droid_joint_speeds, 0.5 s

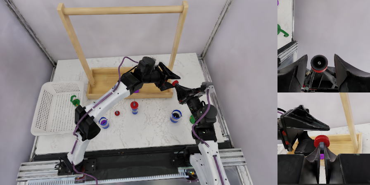R joints -2 36 29 16 -17 26, 291 -243 311, 95 28 15, 32 -86 -39, 7. L joints -50 127 129 -27 21 -87, 328 -229 306, 27 -87 -40, 23 -35 91, 52. Camera -105 -36 965, 50 -2 -87, -6 -100 -1

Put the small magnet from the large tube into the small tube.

[0.00, 0.00, 0.00, 0.00, 0.00, 0.00, 1.00, 0.02, -0.06, -0.12, 0.08, 0.01, 0.01, 0.40]
